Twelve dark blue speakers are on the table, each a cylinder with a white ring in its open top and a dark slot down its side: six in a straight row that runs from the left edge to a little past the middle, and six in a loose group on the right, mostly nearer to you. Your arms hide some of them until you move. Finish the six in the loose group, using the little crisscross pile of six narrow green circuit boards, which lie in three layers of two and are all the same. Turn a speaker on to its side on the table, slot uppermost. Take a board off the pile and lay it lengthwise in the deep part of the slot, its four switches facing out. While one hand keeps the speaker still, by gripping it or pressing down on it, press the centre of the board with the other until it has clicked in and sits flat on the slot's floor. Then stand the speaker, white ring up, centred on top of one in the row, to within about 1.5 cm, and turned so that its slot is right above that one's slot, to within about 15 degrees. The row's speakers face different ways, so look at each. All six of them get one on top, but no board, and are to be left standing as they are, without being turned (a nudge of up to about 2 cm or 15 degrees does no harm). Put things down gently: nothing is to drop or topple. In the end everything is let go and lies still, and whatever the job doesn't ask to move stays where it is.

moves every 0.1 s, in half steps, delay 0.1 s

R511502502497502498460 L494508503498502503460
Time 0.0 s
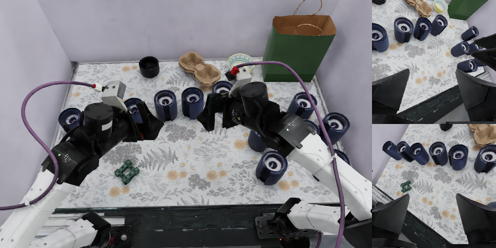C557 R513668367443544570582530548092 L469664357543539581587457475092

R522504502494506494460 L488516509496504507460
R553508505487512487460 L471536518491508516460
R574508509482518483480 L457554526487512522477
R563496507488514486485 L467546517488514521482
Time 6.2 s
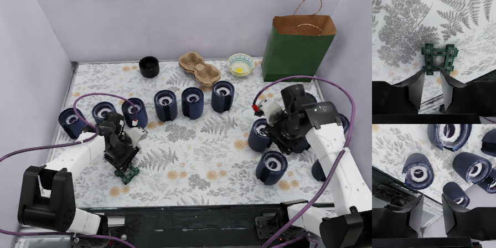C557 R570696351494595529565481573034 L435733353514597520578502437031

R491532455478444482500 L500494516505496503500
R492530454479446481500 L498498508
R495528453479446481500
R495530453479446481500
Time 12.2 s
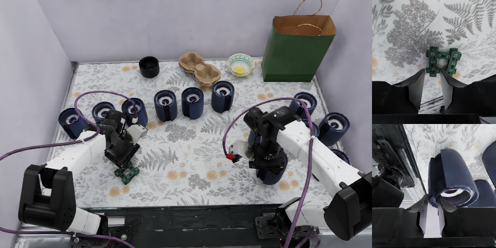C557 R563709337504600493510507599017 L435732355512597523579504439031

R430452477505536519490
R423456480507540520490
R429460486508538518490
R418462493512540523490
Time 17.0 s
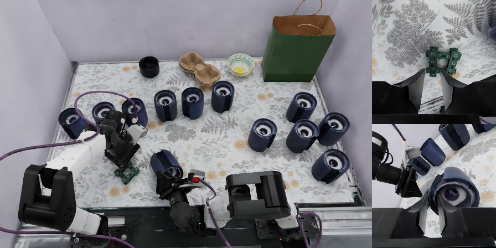C557 R474715341473501596570569518018 L435732355512597523579504439031

R483530493494490510490
R481538493494488506490
R480542491495488501490
R480544491494486499490
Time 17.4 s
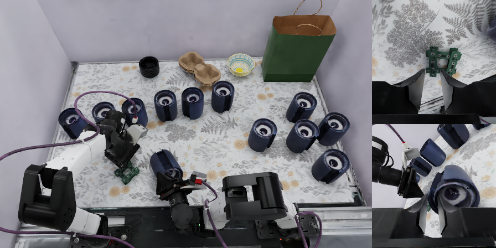C557 R473716340474501597566574517018 L435732355512597523579504439031

R482544494496488495490
R485546498495488492490
R485550498495488492490
R488540500497492494484
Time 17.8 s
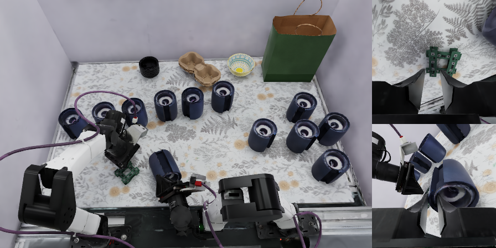C557 R472719339472502596565574517016 L435732355512597523579504439031

R494528503496496495485
R497524505497496494485
R496522507498496492490
R496520507500496493490
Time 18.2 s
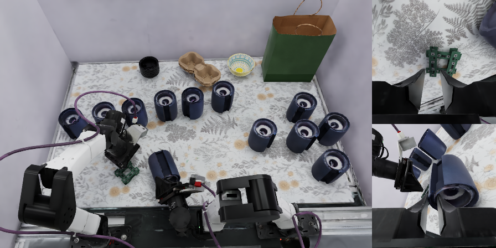C557 R471721338470503595563576517016 L435732355512597523579504439031

R496520507500496493490
R499522506499498490490
R499520506500498493490
R499518506500498493490
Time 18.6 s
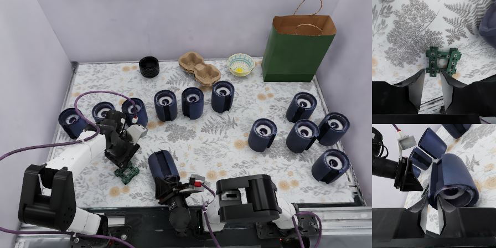C557 R471721338469503595563576518016 L435732355512597523579504439031

R500518507500498493490
R500516507500498493490
R500516507500498493490
R500518507500498493490
R500516507500498493490
R500516507500498493490
R500516507500498493490
R500516507500498493490
R500516507500498493490
R500516507500498493490 L502506501495500501500
R500516507500498493490 L502514501489500503500
R500516507500498493490 L502522501487500502500
R500516507500498493490 L501526503487500502500
R500516507500498493490 L501522505495500501500
R500516507500498493490 L502520508
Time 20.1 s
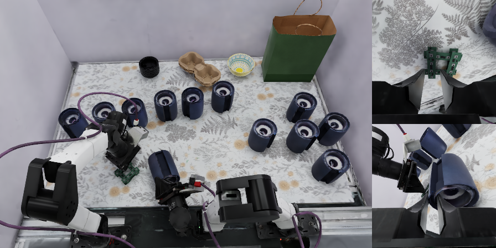C557 R471721338469503595563576518016 L435736354511598517579502438031

R500516507500498493490 L503516511
R500516507500498493490 L502514508
R500516507500498493490 L501514503
R500518507500498493490 L500514500
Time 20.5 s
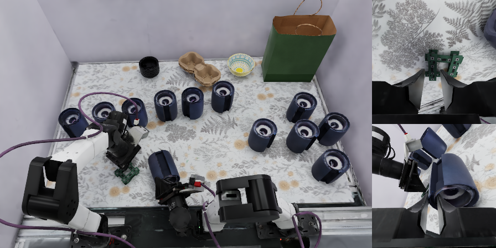C557 R471721338469503595563576518016 L435736355512598519579502438031

R500516507500498493490 L500514500
R500516507500498493490 L500514500
R500516507500498493490 L500512500495500501469
R500516507500498493490 L500506500497500501469
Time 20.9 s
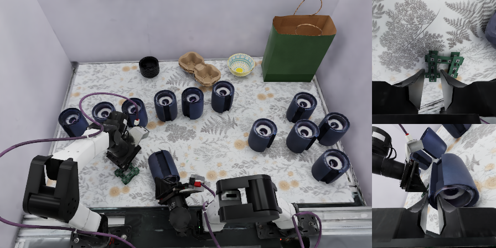C557 R471721338469503595563576518016 L435737355512598518579502438025

R500516507500498493490 L500502500500500500481
R500516507500498493490 L500502500500500500484
R500516507500498493490 L500502500500500500484
R500516507500498493490 L500500500500500500484
R500516507500498493490
R500516507500498493490
R500516507500500493490 L500492500
R500516507500498493490 L500482500
R500516507500498493490 L500472500
R500516507500498493490 L500460500
R500516507500498493490 L503444502500492500490
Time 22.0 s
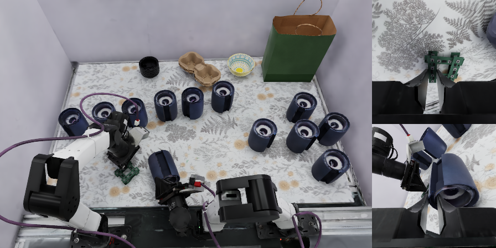C557 R471721338469503595563576518016 L435737355511598517579501438016

R500516507500500493490 L506428506503486499490
R500516507500498493490 L516416509503470499490
R500516507500498493490 L522408506503458499490
R500516507500498493490 L533406503503448499490
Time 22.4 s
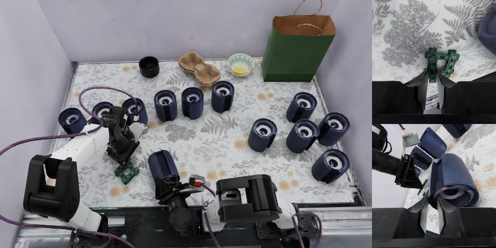C557 R471721338469503595563576518016 L437731356511598516582500443016

R500516507500498493490 L539410500503442499490
R500516507500500493490 L549414496503438499490
R500516507500498493490 L556418496503436499490
R500516507500498493490 L564424494503438499490
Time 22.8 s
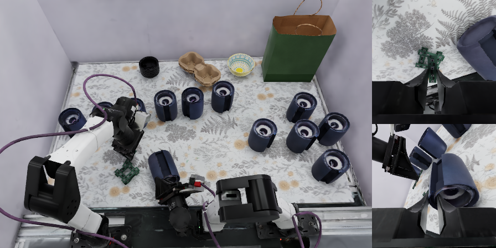C557 R471721338469503595563576518016 L445721358509598519592500461016

R500516507500498493490 L569432490503440499490
R500516507500498493490 L548454489499450502490
R500516507500498493490 L549464487499450502490
R500516507500498493490 L551470488499450502490
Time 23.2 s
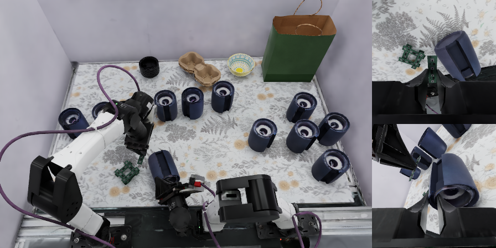C557 R471721338469503595563576518016 L458713357506597522598498480016

R500516507500498493490 L539470493501458503490
R500516507500498493490 L544478493503458502490
R500516507500500493490 L536484494503456502490
R500516507500500493490 L535488495505456503490
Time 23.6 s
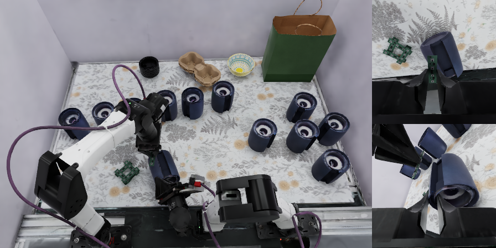C557 R471721338469503595563576518016 L467712354502598521600498499016

R500516507500498493490 L522486502505466503490
R500516507500498493490 L516490505506470501490
R500516507500498493490 L508494507508472502490
R500516507500500493490 L508498507508474502490
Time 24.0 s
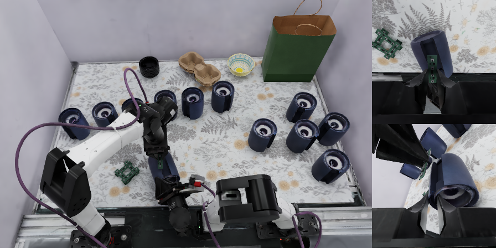C557 R471721338469503595563576518016 L472713353500598520600498509016

R500516507500498493490 L507502509508476502490
R500516507500498493490 L508504507507480504490
R500516507500498493490 L502508508505482503490
R500516507500500493490 L496510507505484503490
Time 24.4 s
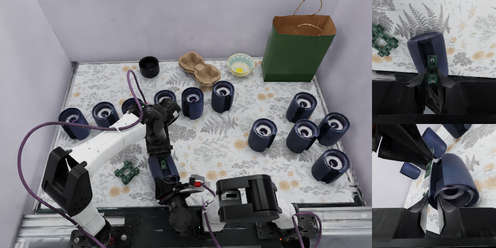C557 R471721338469503595563576518016 L474715353498598521598498518016

R500516507500498493490 L493514508505486503490
R500516507500498493490 L491508507505488503490
R500516507500500493490 L493502508507490504490
R500516507500498493490 L493496508507492504490
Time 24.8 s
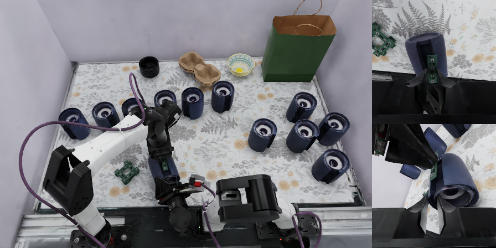C557 R471721338469503595563576518016 L474717353498598521598498521016

R500516507500498493490 L491496507507492504490
R500516507500498493490 L490496506504494505490
R500516507500500493490 L490496506504494505490
R500516507500498493490 L491494504504494505490
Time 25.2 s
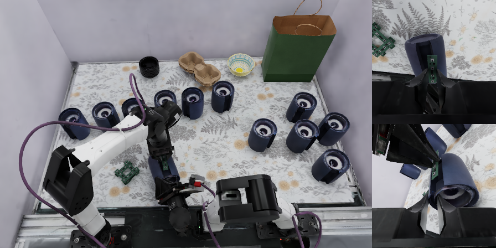C557 R471721338469503595563576518016 L474717353497598522598498522016

R500516507500498493490 L494494503502496504490
R500516507500500493490 L495494501
R500516507500500493490 L497494498
R500516507500498493490 L499496497
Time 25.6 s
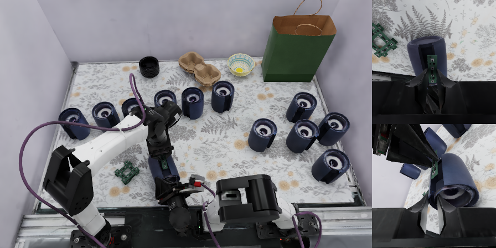C557 R471721338469503595563576518016 L473717354495597523597499524016

R500516507500498493490 L499496497
R500516507500500493490 L501496498
R500516507500500493490 L502496501
R500516507500498493490 L502496501
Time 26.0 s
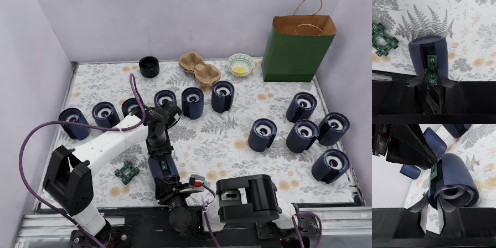C557 R471721338469503595563576518016 L473717354494597523597500524016

R500516507500498493490 L503494502
R500516507500500493490 L503496502
R500516507500498493490 L503496502
R500516507500498493490 L502496504497496498490
R500516507500500493490 L500498504491492499490
R500516507500500493490 L497502505482486503490
R500516507500500493490 L493510500471480506490
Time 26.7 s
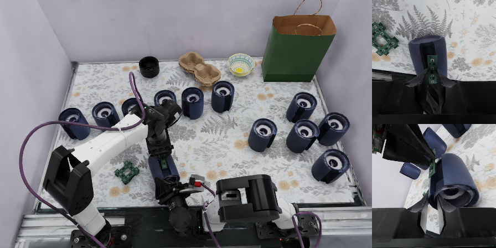C557 R471721338469503595563576518016 L473715354495597523597500525016

R500510507500498493490 L490518497468480507490
R500504507500498493490 L486516492471480506490
R500500507500500493490 L489512487477486503490
R500494507500498493490 L492506486486492501490
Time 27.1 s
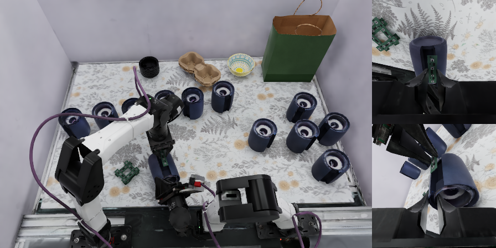C557 R471721338469503595563576518016 L473716356490599512595506532016

R500496507500500493490 L495506488488494500490
R500496507500500493490 L496506491491496499490
R500496507 L497508494491496499490
R500496507 L498508496494496499490
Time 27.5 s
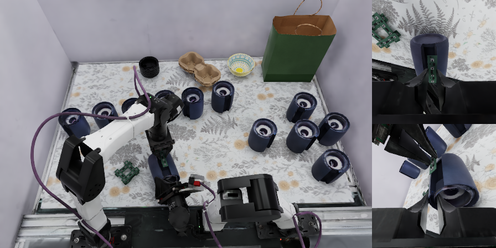C557 R471721338468504595564575518016 L473716355489599509594507533016

R500496507 L498506499
R500496507
R500496507 L501506498497500501490
R501496505 L500510500
